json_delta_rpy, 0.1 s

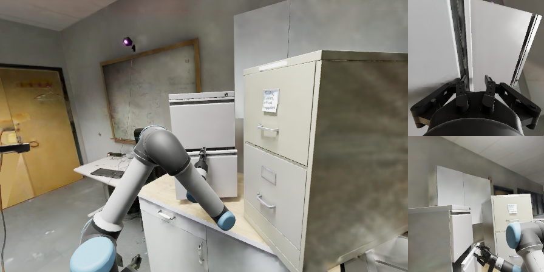R 632 -8 346, 86 35 37, -31 -20 93, 47. Camera -184 -544 678, 81 53 -23, 54 -84 -5

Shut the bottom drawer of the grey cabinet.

{"arm": {"position": {"x": 5.6, "y": 3.6, "z": 0.0}}}
